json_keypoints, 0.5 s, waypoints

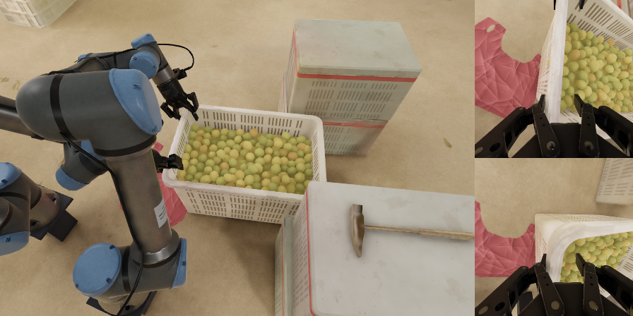R 547 -25 276, -1 -48 -88, 51 -76 41, 56. L 347 -123 281, 49 -13 -86, 51 -76 40, 56. Camera 42 -585 1073, 48 32 -82, 56 -83 0
{"right": {"points": [548.1, 32.7, 381.8, 527.7, 4.0, 260.9, 566.2, -53.6, 292.0]}, "left": {"points": [287.8, -107.8, 384.3, 366.0, -152.3, 296.2, 327.1, -94.5, 265.4]}}

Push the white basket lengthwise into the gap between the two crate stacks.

{"right": {"points": [551.3, 26.6, 388.0, 531.4, -1.7, 266.9, 570.0, -59.7, 298.3]}, "left": {"points": [289.7, -110.9, 389.5, 368.3, -155.7, 301.8, 329.5, -97.9, 270.7]}}
